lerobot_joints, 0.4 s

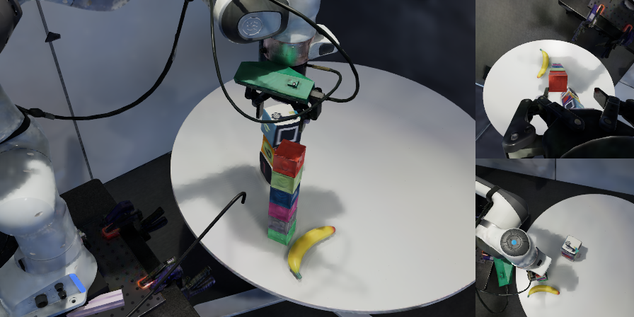R joints -17 -11 -2 -123 1 113 -45, 471 -157 395, 0 1 -100, -45 89 1, 88. Camera -54 -715 1064, 42 56 -71, 80 -60 0
{"j1.pos": -16.8, "j2.pos": -10.7, "j3.pos": -2.1, "j4.pos": -123.4, "j5.pos": 0.6, "j6.pos": 112.8, "j7.pos": -45.0, "grip.pos": 100}

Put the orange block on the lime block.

{"j1.pos": -16.5, "j2.pos": -11.5, "j3.pos": -2.1, "j4.pos": -123.7, "j5.pos": -0.2, "j6.pos": 112.6, "j7.pos": -44.2, "grip.pos": 100}
